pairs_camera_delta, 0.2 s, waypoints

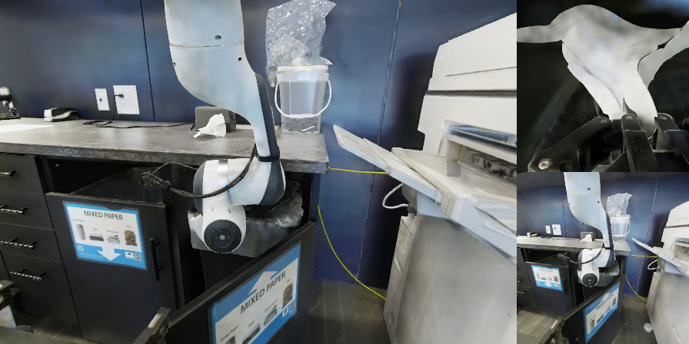R -88 81 800, -6 -12 99, 96 28 9, 12. Camera 161, 0 -95 -30

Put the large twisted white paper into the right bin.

position x=+10 y=-4 z=+14 rotation rx=+1.7 ry=+2.0 rz=+1.1 grip=+40
